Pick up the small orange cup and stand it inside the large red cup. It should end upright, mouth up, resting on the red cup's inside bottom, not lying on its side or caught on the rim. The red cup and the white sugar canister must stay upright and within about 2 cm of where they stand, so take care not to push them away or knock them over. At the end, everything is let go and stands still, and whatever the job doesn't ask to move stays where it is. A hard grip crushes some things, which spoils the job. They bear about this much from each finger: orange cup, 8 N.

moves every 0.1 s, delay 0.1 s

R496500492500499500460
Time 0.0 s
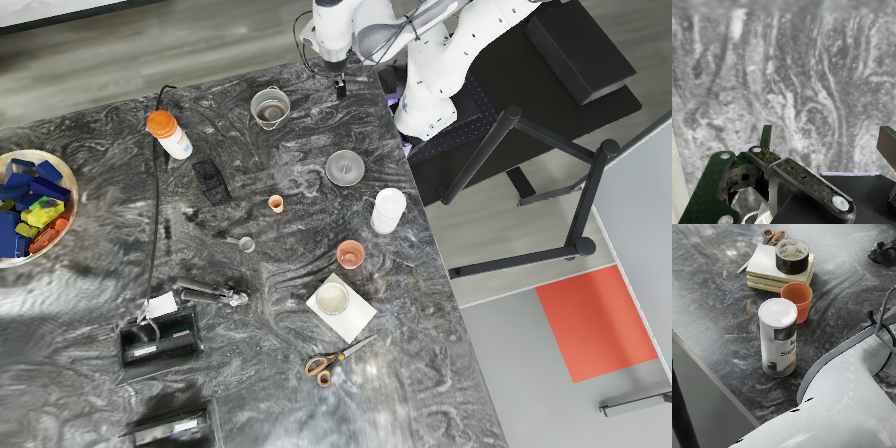C573 R500759436504600505521504402088e611670462

R492500484500498500460
R484501467501496501460
R477501451501495501460
R469501434501494500474
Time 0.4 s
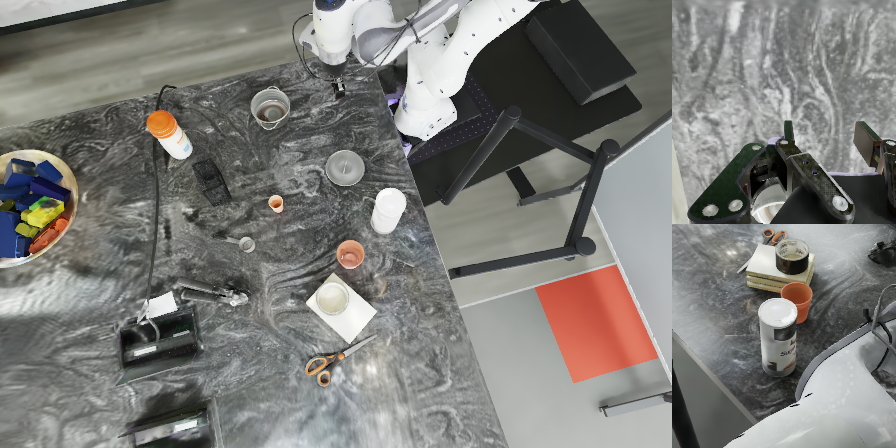C573 R498760432502600506525506403045e608668461

R464501425501494500485
R460502419501494499500
R459503417501494498500
R459504417500494498500
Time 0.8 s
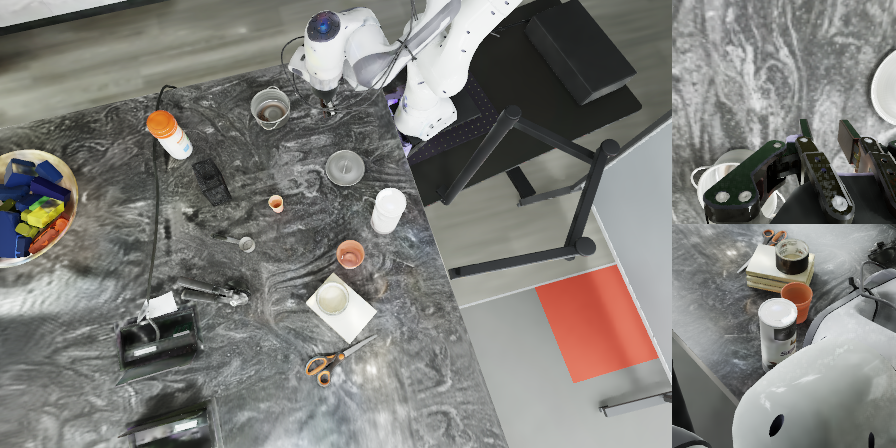C573 R489760411498600508533509406030e594662457

R459504416500494498500
R459505416500494499500
R459505416500494499500
R459505417501494500500
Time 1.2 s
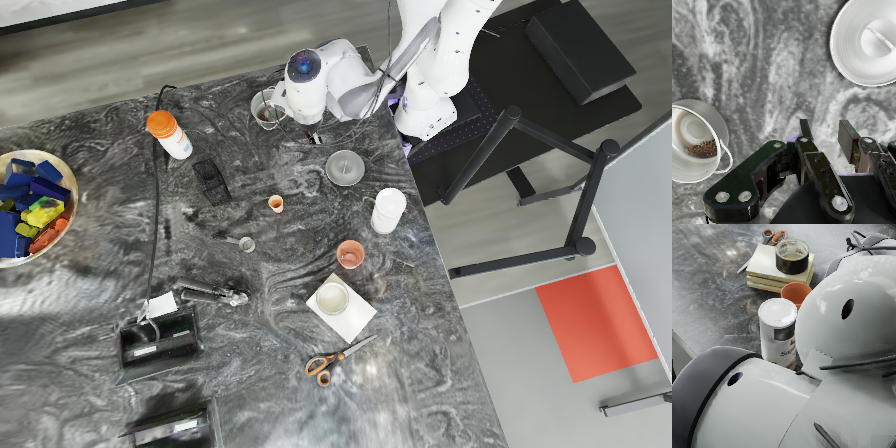C573 R479761389497600509541509409030e574657447

R458505419501494501500
R457506421502494501500
R457507421502494502500
R460508429502495502500
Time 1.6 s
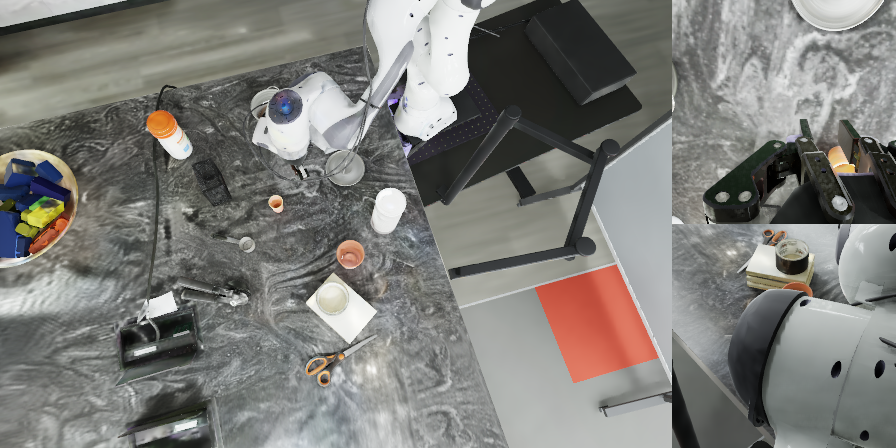C573 R469762366495600509549510413030e557658437

R464508436503495501500
R472507452503497501500
R479504465503499501500
R486500479
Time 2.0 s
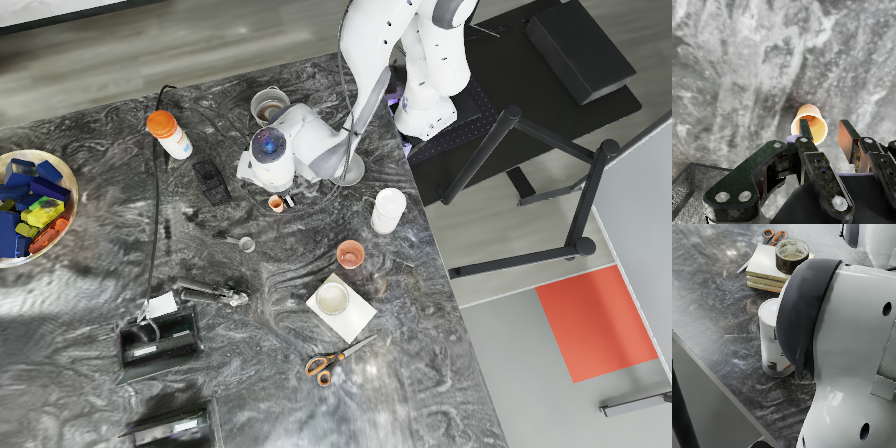C573 R461766350494599509553511416030e544662428

R491497489
R495494495
R497494498
R498495498
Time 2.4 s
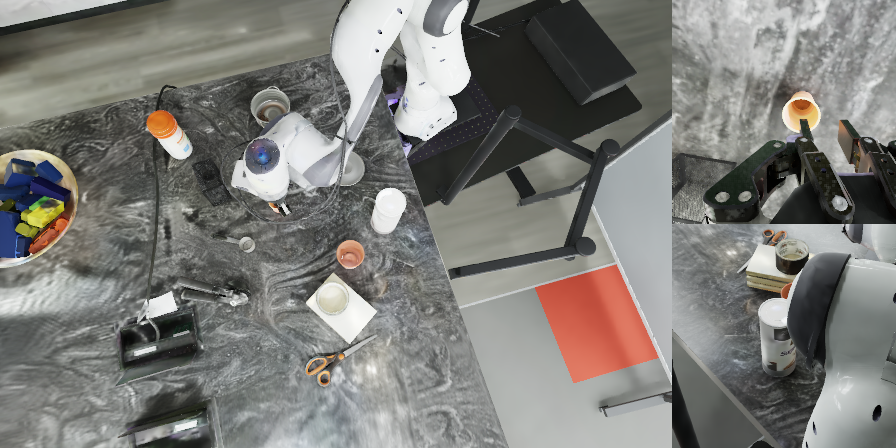C573 R459766348494599509554511416030e540664426

R498495498
R498496498
R499498498
R499500498
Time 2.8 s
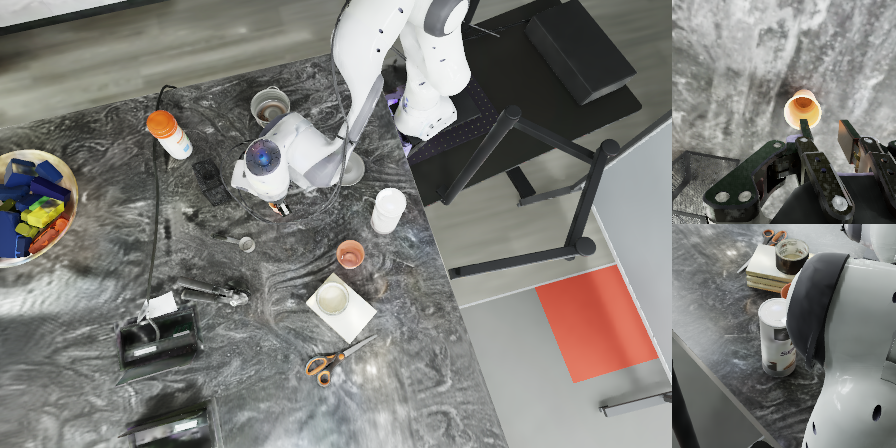C573 R459765348493599511552513416030e540664426

R499502499
R499502499
hold
hold
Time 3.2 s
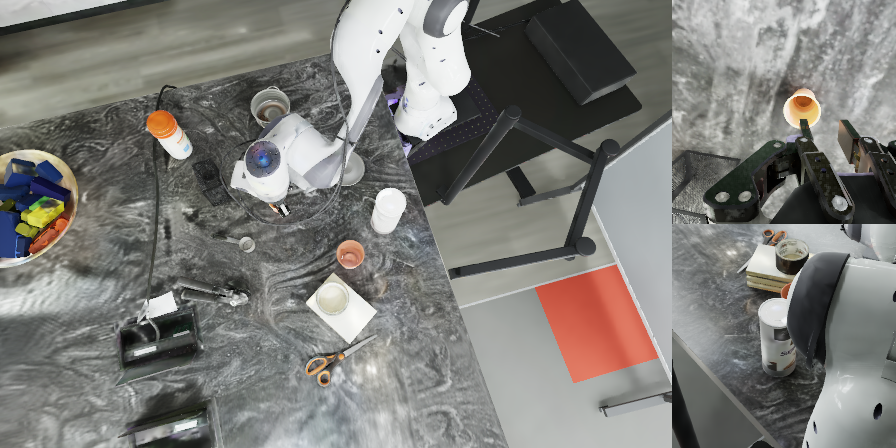C573 R459765348493599511552513416030e540664425

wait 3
R501506501
R501512501
R501522501
R500530502
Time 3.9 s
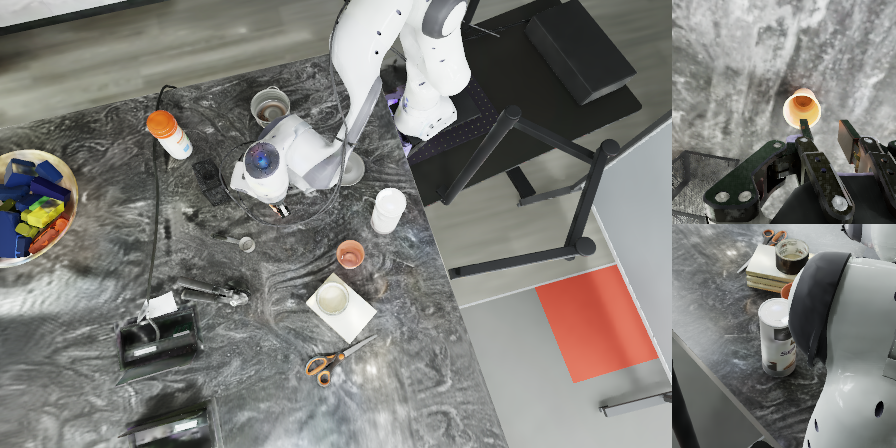C573 R459767348494599512552514416030e539665425

R500534502
R500534503
R500527503
R499519504
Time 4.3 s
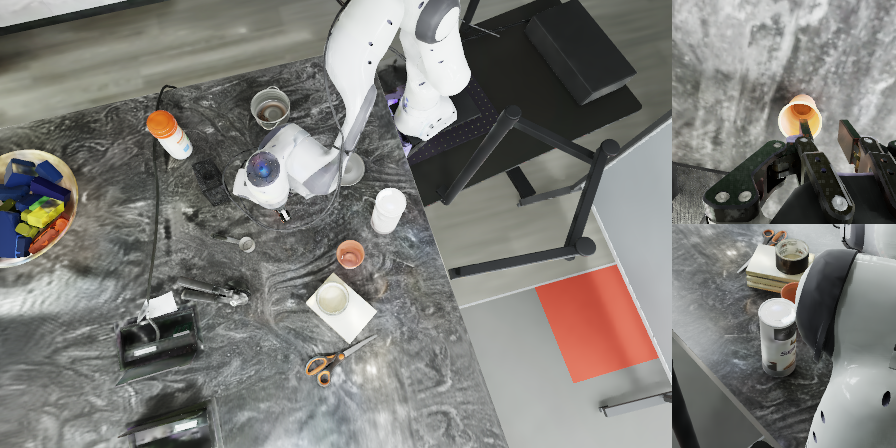C573 R458776347494599513553514416030e536666423

R499510504
R499505504
R500502504
R500502504
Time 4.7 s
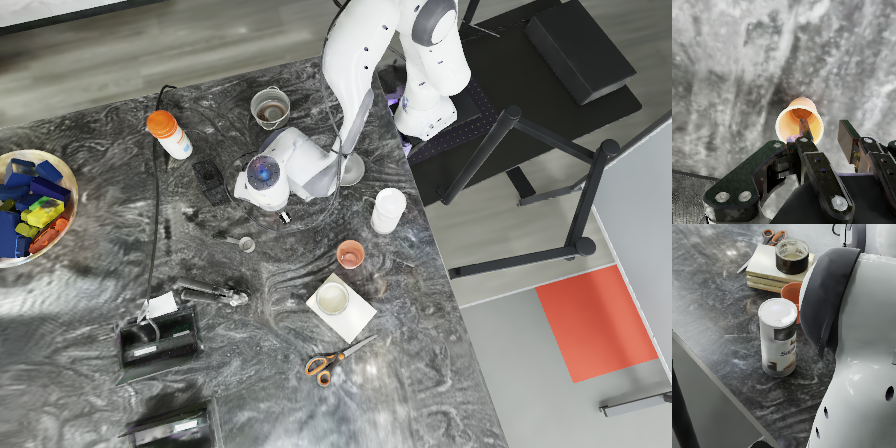C573 R458778347495599513553513416030e535667423

R500502504
R500502504
R501502505
R502500505
R503498504
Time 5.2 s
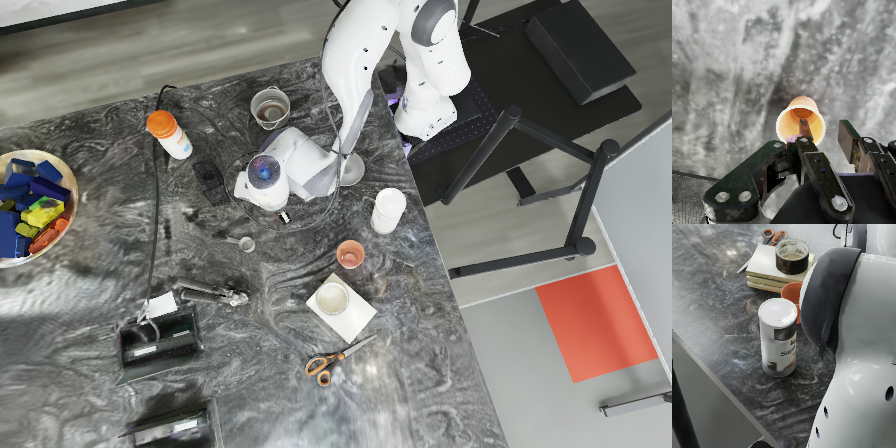C573 R458779348494599511552513416030e535667423

R503496503
R502495503
R502496502
R501497501
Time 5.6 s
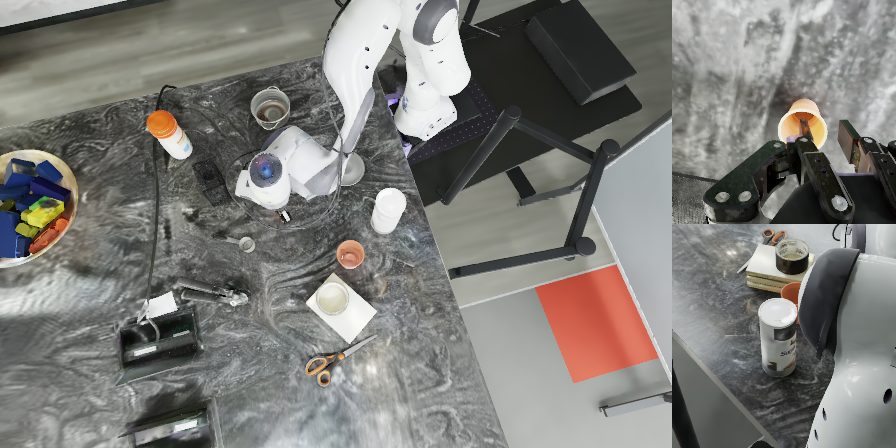C573 R458779348493599511552513416030e536666423

hold
hold
R500502499
R500502499
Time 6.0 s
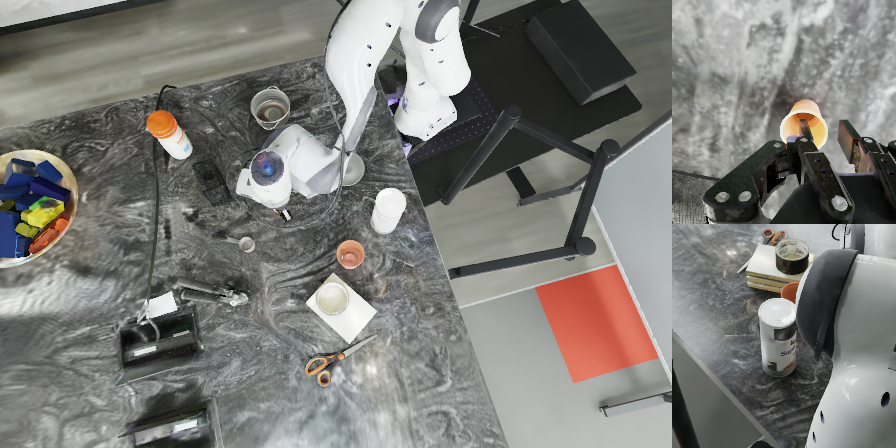C573 R458778349493599511552513416030e537666424

R499502499
R499501499
R499501499
R499501498
R500501498
R500501498500499499472
R500501498500499499472
R499501498500500499475
R499501498500500499490
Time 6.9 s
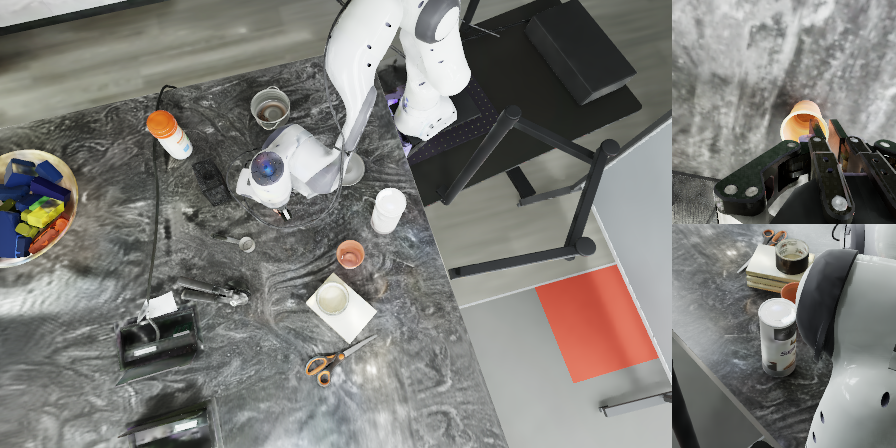C573 R458778349493599511552513416005e537666424

R499501498
R499501498
R499501498
R499501498
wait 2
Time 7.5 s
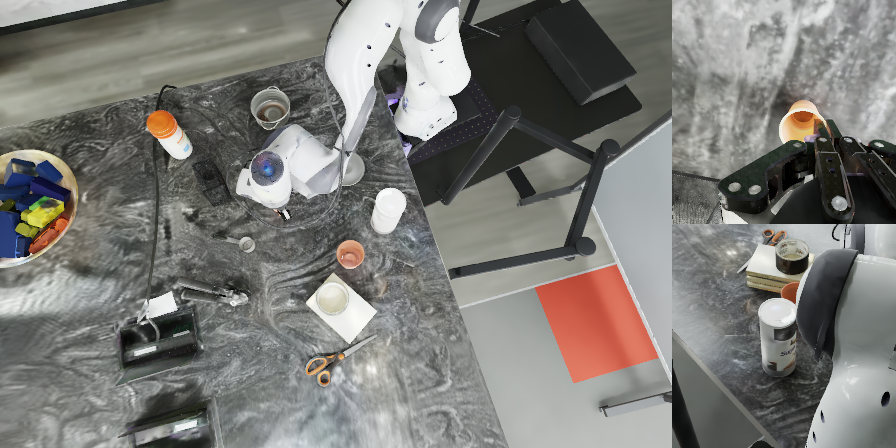C573 R458778349493599511552513416004e536666424

hold
hold
hold
hold
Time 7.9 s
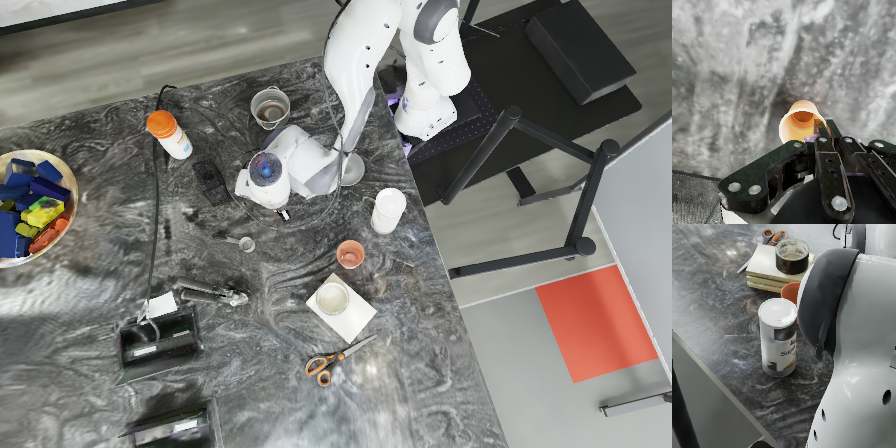C573 R458778348493599511552513416004e536666423

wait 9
R502494499
R504488499
R511477494
R516466489499499501495
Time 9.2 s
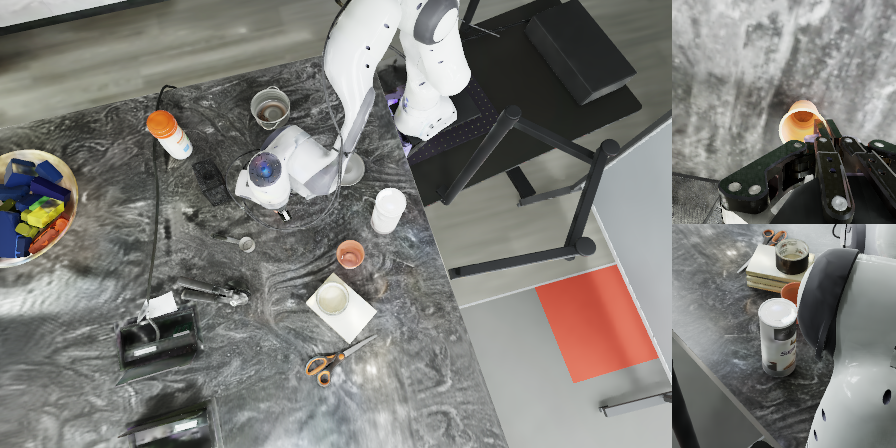C573 R459778347495599511552512416004e536666423

R529457480
R539451476
R549451472500501502495
R553453470500502502495
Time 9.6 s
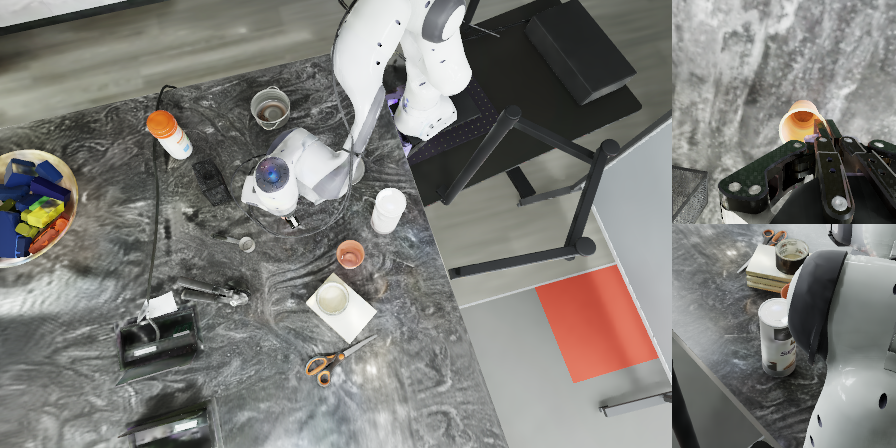C573 R469769338496599510555510417004e540665423

R555459469500503502495
R554464469499504502495
R553469468499504503495
R552472468499504503495
